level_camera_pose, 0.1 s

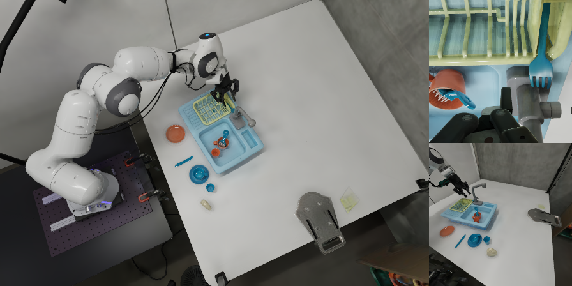R 69 1277 564, 28 86 -43, 86 -2 51, 51. Camera 1449, 0 96 27, 100 0 0
R517819391528586457586498551051

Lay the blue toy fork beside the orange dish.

R517821392524587457587500549050
